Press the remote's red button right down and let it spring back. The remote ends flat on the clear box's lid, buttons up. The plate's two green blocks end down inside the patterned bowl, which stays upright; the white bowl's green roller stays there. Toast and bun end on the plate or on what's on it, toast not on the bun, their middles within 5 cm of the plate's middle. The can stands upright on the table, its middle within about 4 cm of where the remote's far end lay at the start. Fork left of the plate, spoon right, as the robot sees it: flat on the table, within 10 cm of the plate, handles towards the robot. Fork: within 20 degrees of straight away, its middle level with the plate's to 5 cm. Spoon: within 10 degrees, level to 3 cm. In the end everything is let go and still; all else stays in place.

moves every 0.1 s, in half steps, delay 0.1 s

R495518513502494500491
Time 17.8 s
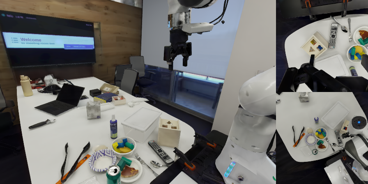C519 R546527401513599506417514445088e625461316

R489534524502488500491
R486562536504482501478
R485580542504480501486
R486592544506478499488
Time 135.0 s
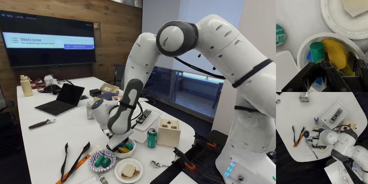C519 R482649409532593519424537446040e532495374

R496510509506502501500
R496510509506502501500
R496510507
R497508505
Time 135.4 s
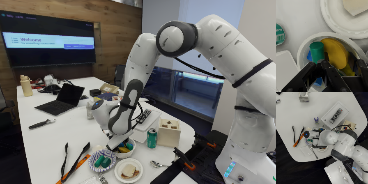C519 R482650409532593519424537447040e531496374

R495504503
R493502503
R493500503
R495500503
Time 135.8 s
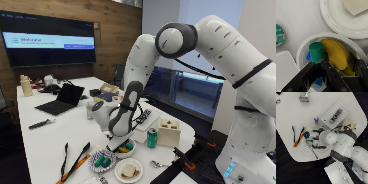C519 R482650410532592521424538448040e531497373

hold
hold
hold
hold
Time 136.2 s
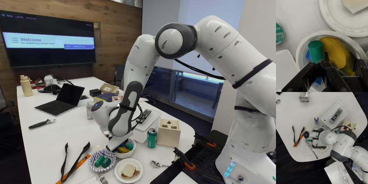C519 R481651410532593521424538448040e530497373

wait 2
R498498500498500500488
R495500497498500500488
R495500497498500500473
R497500497498500500482
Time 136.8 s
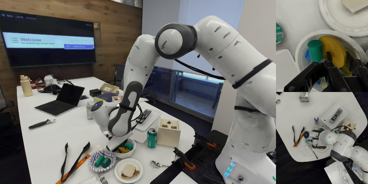C519 R481650410531593521423538448029e530497373

R499498496498500500471
R501496496498500500473
R501494496498500500474
R503490497498500500474
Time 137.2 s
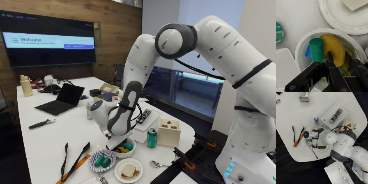C519 R480650411531593521423538448026e530497373

R503492497
R503492495
R503494495
R503494495
R503494495
R503494495
R503494495
R503494495
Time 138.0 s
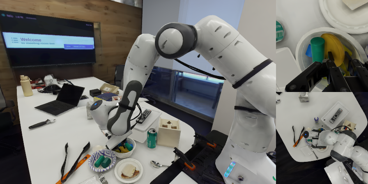C519 R480649411531592522423538448024e531497373

R503496495
R506498493
R506498493
R506498493
R506498493
R506500493
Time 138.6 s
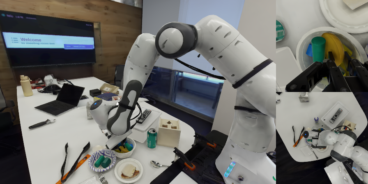C519 R480649411531592522423538448023e531496373

R506500493
R505500495
R505500495
R503502497
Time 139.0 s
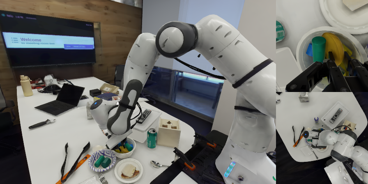C519 R480649410531593521424538448022e531496373

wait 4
R500488502
R499472506
R498458510
R496446511
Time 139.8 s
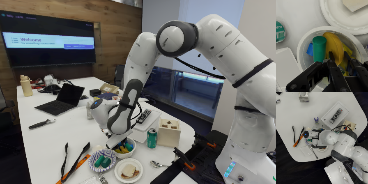C519 R481648410531593521424538448021e532495373

R495436513
R495428515
R496402509
R499378504502498498490
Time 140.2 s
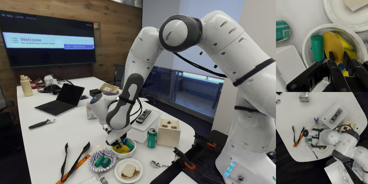C519 R480641411532593520423537448020e534491373

R508396473508494491490
R516424444511490488490
R522458425515488485490
R524488417520486484490
